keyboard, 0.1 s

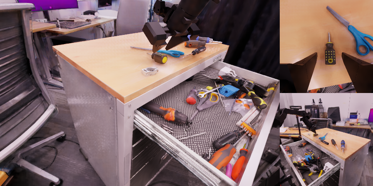R 81 147 480, -30 85 44, 82 0 57, 54. Camera 200, 3 57 82, 100 -6 0

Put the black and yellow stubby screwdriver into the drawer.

> f7
